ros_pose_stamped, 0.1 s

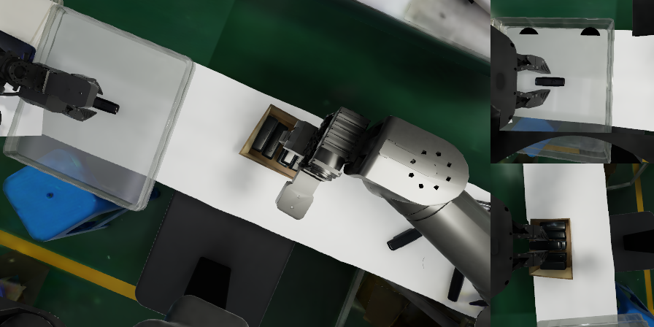R 410 -34 94, 0 0 -100, 9 100 1, 27. L 316 466 57, 1 -1 -100, -100 -6 -1, 45. Camera 358 64 718, -5 -1 -100, 39 -92 -1
right_pose: {position: {x: 0.4105, y: -0.0339, z: 0.0943}, orientation: {x: 0.047, y: 0.999, z: 0.003, w: 0.001}}
right_gripper: {position: 0.0274}
left_pose: {position: {x: 0.3160, y: 0.4659, z: 0.0567}, orientation: {x: -0.727, y: 0.687, z: -0.005, w: 0.001}}
left_gripper: {position: 0.0449}

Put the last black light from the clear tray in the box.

right_pose: {position: {x: 0.4094, y: -0.0346, z: 0.0692}, orientation: {x: 0.045, y: 0.999, z: 0.000, w: -0.002}}
right_gripper: {position: 0.0000}
left_pose: {position: {x: 0.3157, y: 0.4596, z: 0.0468}, orientation: {x: -0.724, y: 0.690, z: -0.002, w: 0.002}}
left_gripper: {position: 0.0457}
